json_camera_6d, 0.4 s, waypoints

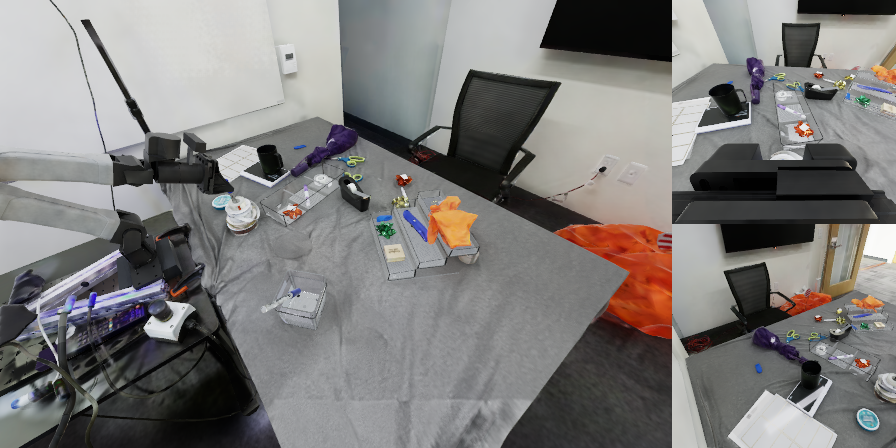R -332 -110 818, 69 -10 72, 67 47 -57, 14. Camera 610, -6 -74 -67
{"arm": {"position": [-0.332, -0.110, 0.818], "rotation": [0.288, -0.875, -0.389, 0.669, 0.475, -0.572], "gripper": 0.014}}

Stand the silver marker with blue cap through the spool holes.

{"arm": {"position": [-0.330, -0.105, 0.822], "rotation": [0.304, -0.876, -0.376, 0.665, 0.477, -0.575], "gripper": 0.000}}
